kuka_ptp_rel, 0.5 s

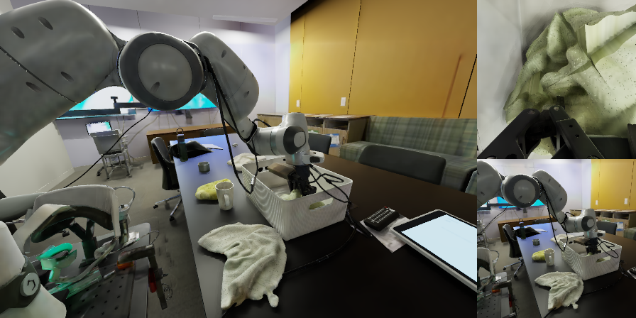R joints 3 57 10 -72 -22 131 26, 751 112 63, 7 -12 -99, 7 99 -12, 46. Camera 309 -341 445, 36 88 -30, 92 -39 -5

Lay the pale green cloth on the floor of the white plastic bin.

PTP_REL {A1 0.11, A2 0.25, A3 -0.15, A4 0.47, A5 0.69, A6 -0.32, A7 -0.47}
GRIP(7.9)
